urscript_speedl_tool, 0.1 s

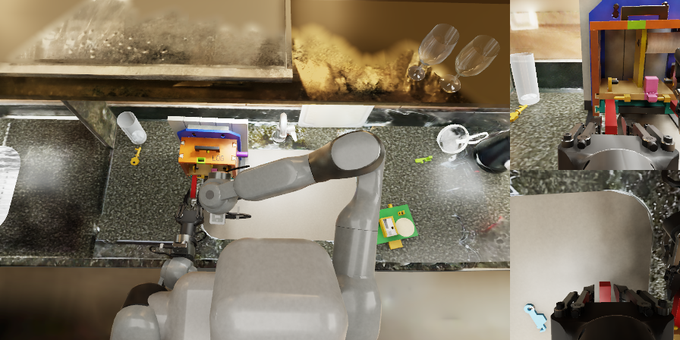R -80 1136 308, 2 97 26, -100 1 4, 31. L -190 1132 321, 4 26 97, 100 0 -4, 31. Camera 1217, 1 94 33, 100 -1 0

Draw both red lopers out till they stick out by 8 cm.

speedl(in_tool([-0.009, -0.009, -0.136, 0.03, 0.03, 0.00]), a=5) # right
rq_move(167) # right
speedl(in_tool([0.062, -0.002, -0.091, 0.00, 0.00, 0.00]), a=5) # left
rq_move(165) # left
